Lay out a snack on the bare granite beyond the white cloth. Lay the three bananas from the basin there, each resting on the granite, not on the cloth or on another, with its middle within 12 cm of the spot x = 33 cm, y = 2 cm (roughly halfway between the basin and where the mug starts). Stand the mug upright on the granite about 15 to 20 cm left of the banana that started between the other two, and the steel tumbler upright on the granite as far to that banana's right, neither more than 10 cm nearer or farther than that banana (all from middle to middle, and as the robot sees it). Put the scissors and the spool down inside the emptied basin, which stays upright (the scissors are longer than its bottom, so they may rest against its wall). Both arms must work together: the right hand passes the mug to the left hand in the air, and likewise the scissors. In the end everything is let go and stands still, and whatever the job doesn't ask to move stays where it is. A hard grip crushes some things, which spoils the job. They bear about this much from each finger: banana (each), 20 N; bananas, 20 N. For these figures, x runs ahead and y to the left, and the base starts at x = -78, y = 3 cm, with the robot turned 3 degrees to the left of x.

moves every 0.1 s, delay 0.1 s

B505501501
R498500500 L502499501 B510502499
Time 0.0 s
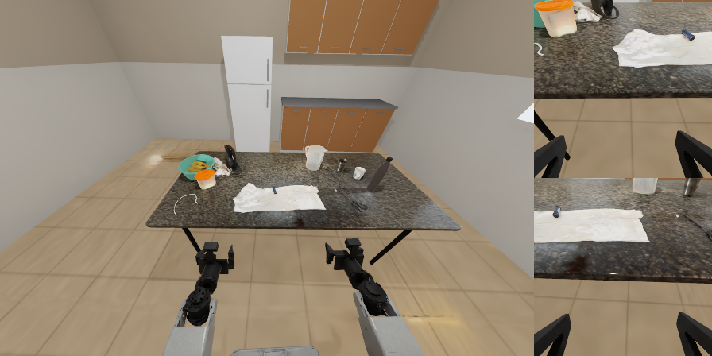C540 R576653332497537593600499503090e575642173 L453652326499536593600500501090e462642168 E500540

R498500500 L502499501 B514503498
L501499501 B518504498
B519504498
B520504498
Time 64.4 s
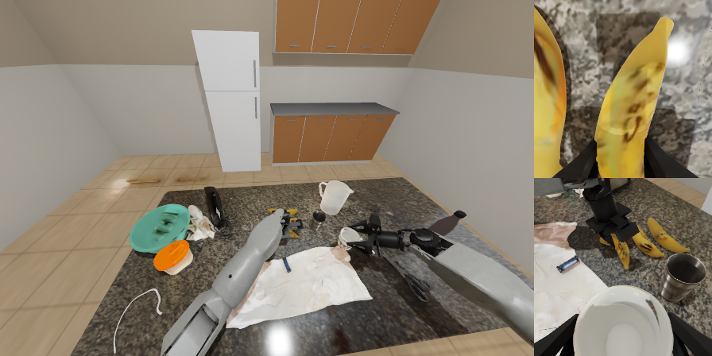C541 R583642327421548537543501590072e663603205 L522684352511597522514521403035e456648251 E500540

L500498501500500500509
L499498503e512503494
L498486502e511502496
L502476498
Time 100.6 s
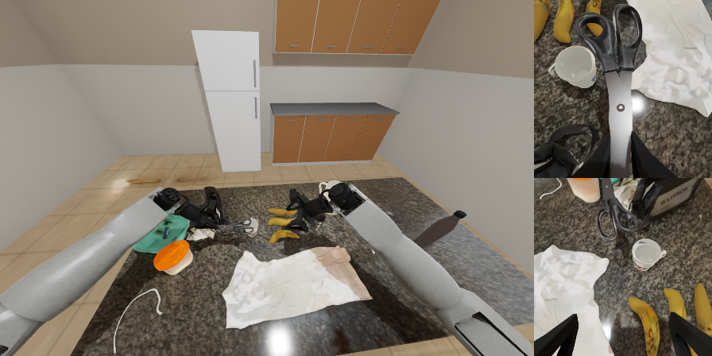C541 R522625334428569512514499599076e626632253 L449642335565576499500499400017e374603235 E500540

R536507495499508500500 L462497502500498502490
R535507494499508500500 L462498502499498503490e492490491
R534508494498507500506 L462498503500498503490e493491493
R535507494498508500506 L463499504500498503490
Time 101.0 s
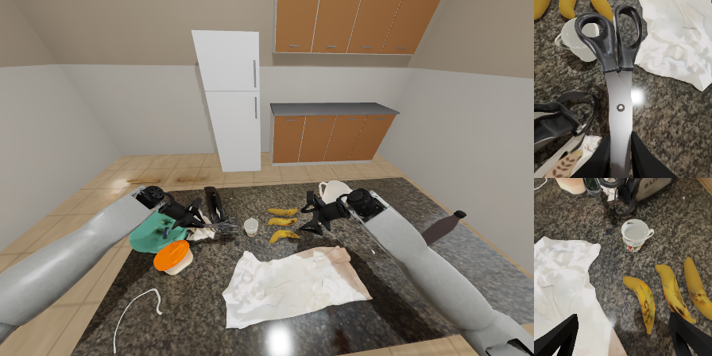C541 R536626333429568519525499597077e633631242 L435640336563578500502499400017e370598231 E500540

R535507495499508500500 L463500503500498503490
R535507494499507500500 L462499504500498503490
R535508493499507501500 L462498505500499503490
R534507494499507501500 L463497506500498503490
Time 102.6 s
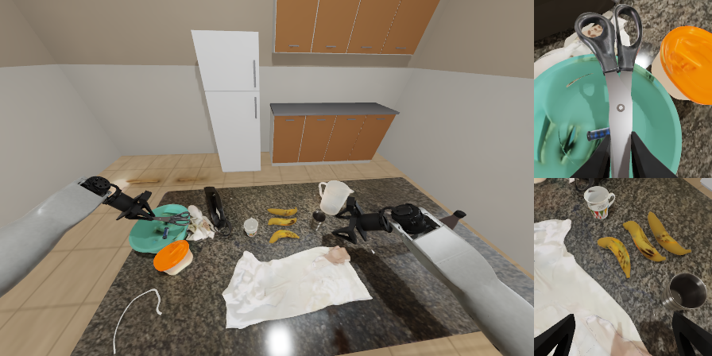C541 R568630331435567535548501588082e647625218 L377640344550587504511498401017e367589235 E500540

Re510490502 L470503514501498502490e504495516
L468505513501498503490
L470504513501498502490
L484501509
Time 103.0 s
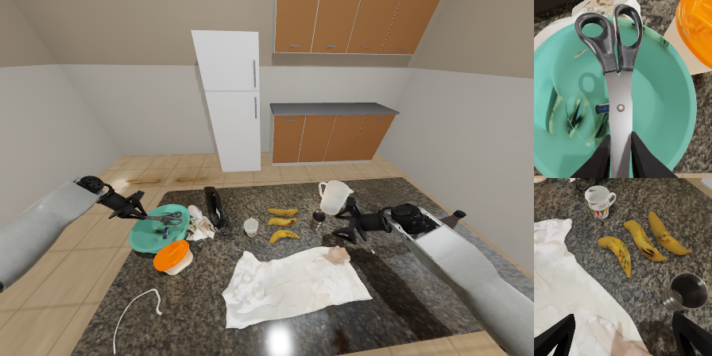C541 R568630331434567534547501588082e649623219 L365644347547588504513498401017e369589241 E500540

L493507507501499501490
Re510489502 L495513504e501498504
Re511487502 L496514504e501497505
R502501499 L495508503
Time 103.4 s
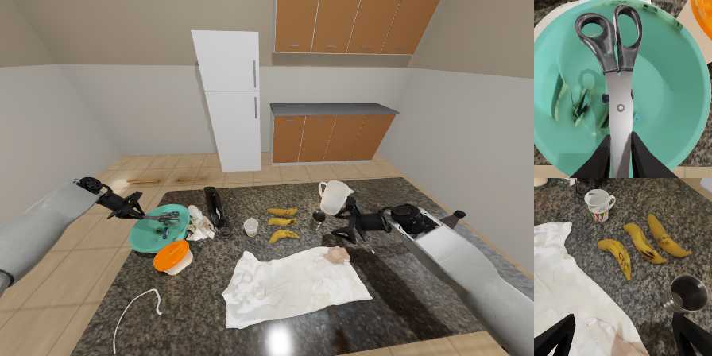C541 R567630331434567535548501588082e649622219 L361649349545589504514498401017e370589244 E500540

L494502505501499501490
L496501506
Re509489502 L496504504
Re511487502 L498505503
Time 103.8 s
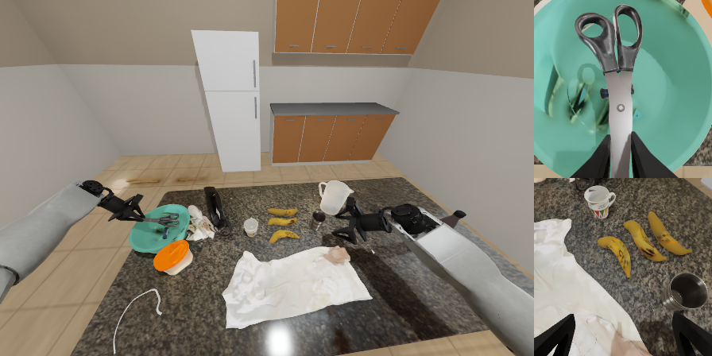C541 R567630331434567535547501588082e651620219 L359651349545589505515498401017e371589245 E500540

R502500500 L499506503501500501490e500497502
L499504503e499495501
L499498503
Re505494501 L499494503
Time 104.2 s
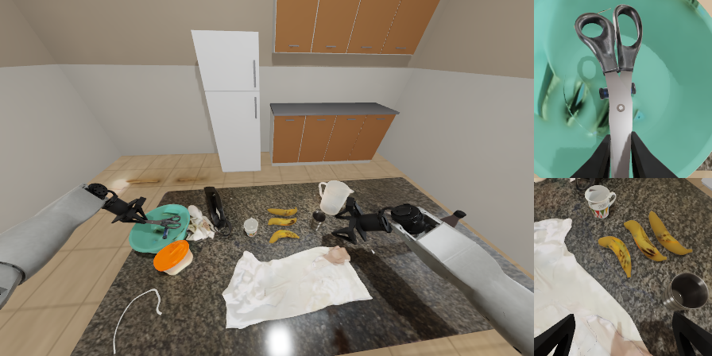C541 R568630331435567534547501588082e653617219 L360656349544590504514498401017e371590246 E500540

Re505494501 L498494503
L498496501
L499498501
L499498501
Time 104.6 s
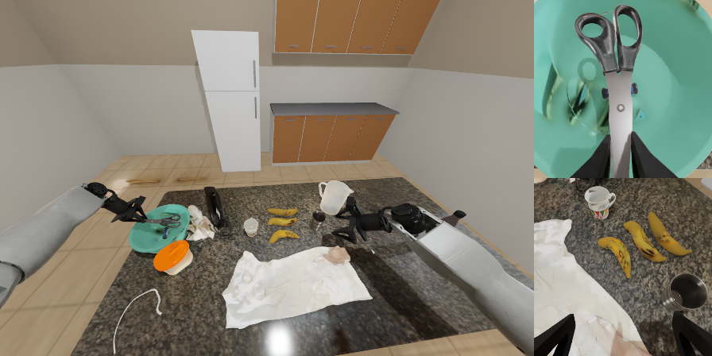C541 R568630331434567534547501588082e654616220 L359654350544590505514498401017e371589246 E500540

hold
hold
hold
hold
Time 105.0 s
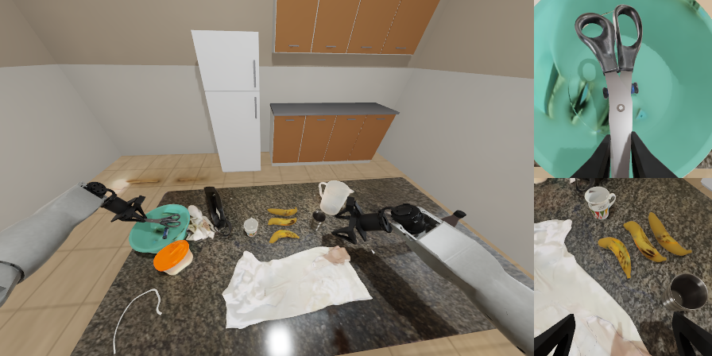C541 R568630331434567534547501588082e654616220 L359654350544590505514499401017e371589246 E500540

L500507500
L500513500
L501524500500499500490
L503528500
L506527499
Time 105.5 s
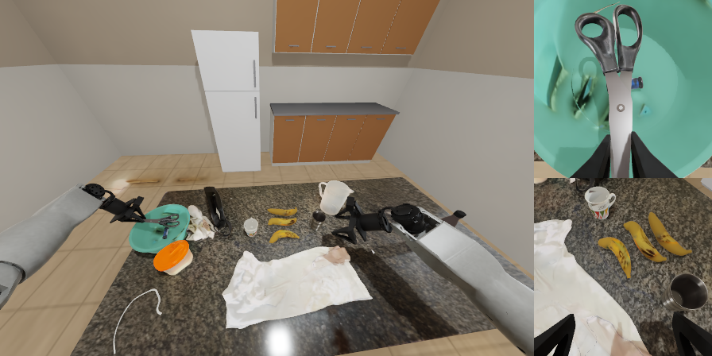C541 R568630331434567534547501588082e654616220 L357657351544590508516501401017e372590247 E500540

L505524499
L503519500
L502516500
L502513499
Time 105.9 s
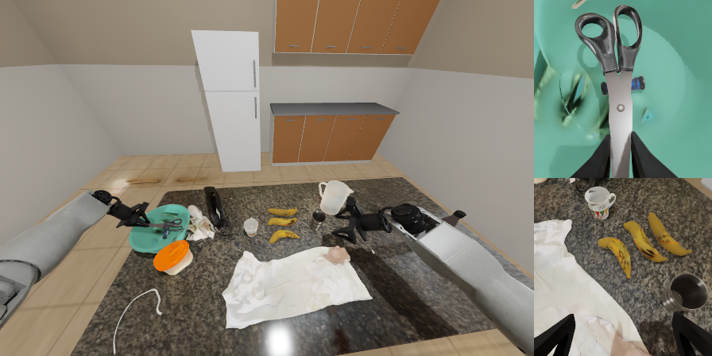C541 R567630331434567534547501588082e654616220 L358665350544590506515500401017e374593249 E500540

L503513499
L503512499
L503512499500500499490
L503512499
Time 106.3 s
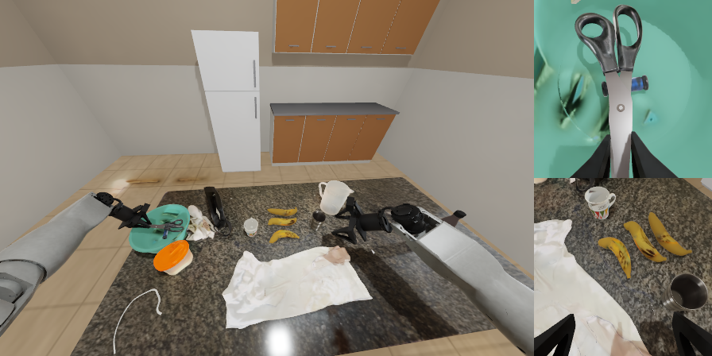C541 R567630331434567534547501588082e654616220 L358668351544589507516500401017e375594250 E500540

L502511498e500499501
L503507499e499498501
L501503499
hold
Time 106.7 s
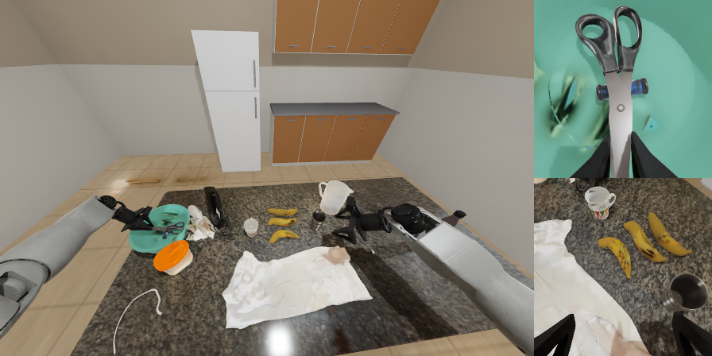C541 R567630331434567534547501588082e654616220 L359672350545589507515500401017e375595250 E500540

hold
L501502499
hold
L501501500500500501524
L500500500500500501524
L500500500500500500521
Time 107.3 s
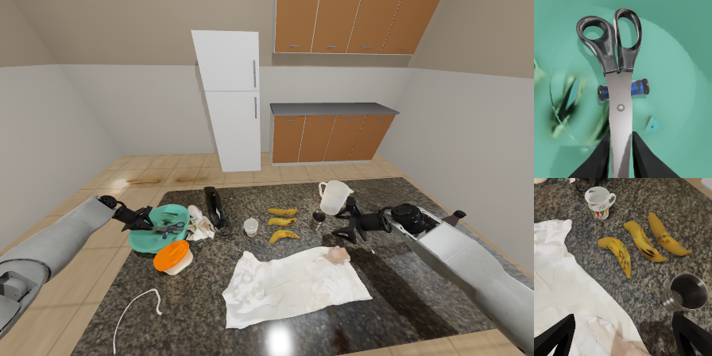C541 R567630331434567534547501588082e654616220 L359671350545589507515500401019e376595250 E500540

hold
L499492499
L499485498
L495471496
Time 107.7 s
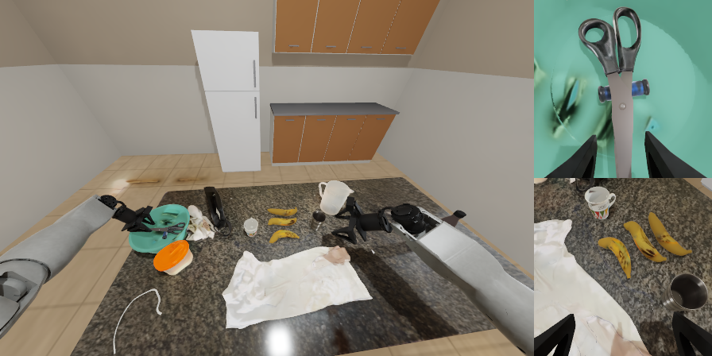C541 R567630331434567534547501588082e654616220 L359671351545589507515500401039e375595250 E500540

L493462494
L491455493
L490452493
L491451493
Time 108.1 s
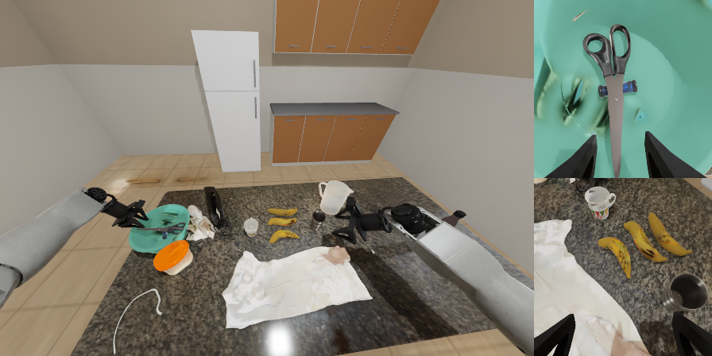C541 R567630331434567534547501588082e654616220 L358657348545589506515499401039e370588245 E500540

L492450495
L494469497
L497488499
hold
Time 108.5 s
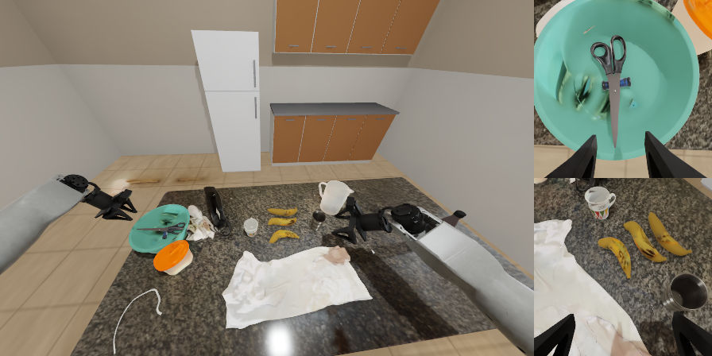C541 R567630331434567534547501588082e654616220 L355640347544589508516501401039e366582241 E500540

L502502499
L502501500
hold
hold
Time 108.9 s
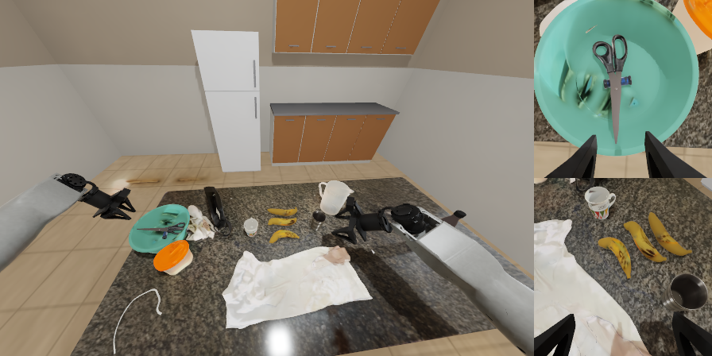C541 R567630331434567534547501588082e654616220 L354640347544589508516501401039e366581240 E500540

hold
hold
hold
hold
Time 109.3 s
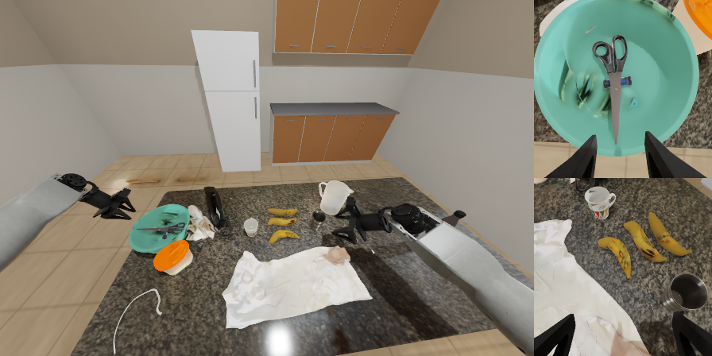C541 R567630331434567534547501588082e654616220 L355640347544589508516501401039e366581241 E500540

hold
hold
hold
hold
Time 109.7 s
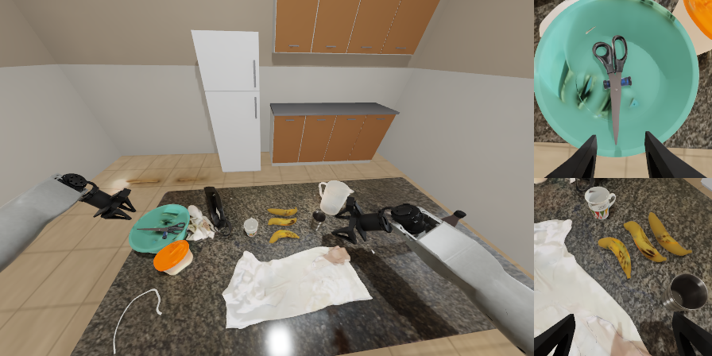C541 R567630331434567534547501588082e654616220 L355640347544589508516501401039e366581241 E500540

hold
hold
hold
hold
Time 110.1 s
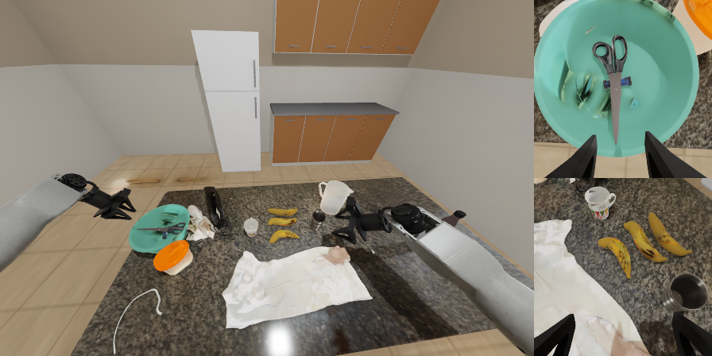C541 R567630331434567534547501588082e654616220 L355640347544589508516501401039e366581241 E500540

done
